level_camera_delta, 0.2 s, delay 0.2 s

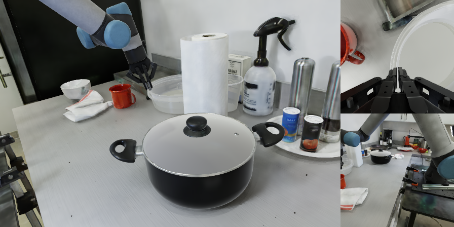R -115 300 881, 23 97 3, 97 -23 12, 3. Camera 392, -4 44 90, 100 9 0

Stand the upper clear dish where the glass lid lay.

R497477500500500500497
